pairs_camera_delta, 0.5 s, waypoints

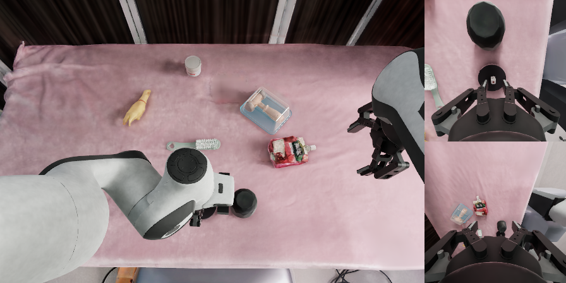R 302 18 628, -24 38 89, 4 92 -39, 85. L -37 172 815, 2 40 92, -5 91 -40, 37. Camera 862, -2 -39 -92

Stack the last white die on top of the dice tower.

R: position x=+0 y=+0 z=+0 rotation rx=-0.4 ry=-0.4 rz=+0.2 grip=+1 | L: position x=+0 y=-5 z=-3 rotation rx=+0.8 ry=+0.0 rz=-0.2 grip=+3
